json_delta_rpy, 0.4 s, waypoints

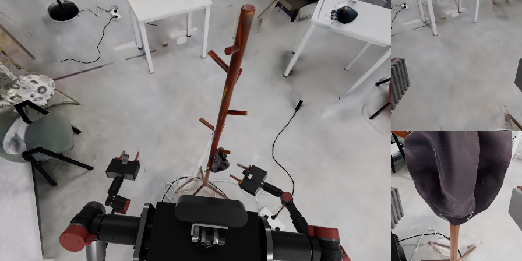R 378 -180 855, 50 79 -35, 85 -52 4, 70. L 387 407 938, 92 0 -40, -1 -100 -2, 70. Camera -36 40 2012, 49 2 -87, 9 -100 3

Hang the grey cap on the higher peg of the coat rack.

{"right": {"position": {"x": 24.3, "y": 37.6, "z": -13.3}, "rotation": {"roll": 0.8, "pitch": 0.3, "yaw": 0.1}, "grip": 0.90}, "left": {"rotation": {"roll": 0.1, "pitch": 0.0, "yaw": -0.1}}}
